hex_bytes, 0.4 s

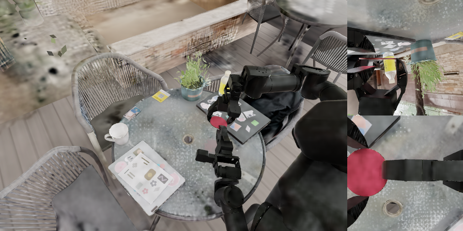R 218 841 645, -17 98 -13, -98 -16 6, 86. L 222 824 591, 5 14 99, 16 -98 13, 26. Camera 943, 0 77 64, 100 0 0

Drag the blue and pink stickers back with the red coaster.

8008008008008008004B980B7FF892800801800CD3
